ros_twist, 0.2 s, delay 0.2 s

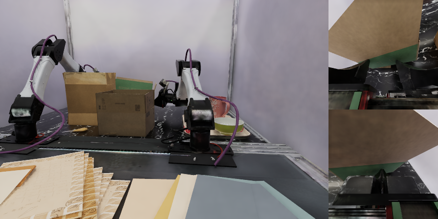R 534 -57 64, 18 98 2, 94 -17 30, 0. L 508 214 106, 23 -94 -24, -87 -9 -48, 86. Camera -557 -257 250, 97 12 -20, 12 -99 0

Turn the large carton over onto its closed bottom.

right_twist: {linear: {x: 0.003, y: -0.010, z: -0.019}, angular: {x: 0.03, y: 0.02, z: -0.01}}
right_gripper: {position: 0.000}
left_twist: {linear: {x: -0.004, y: 0.006, z: -0.025}, angular: {x: 0.00, y: 0.02, z: 0.01}}
left_gripper: {position: 0.086}
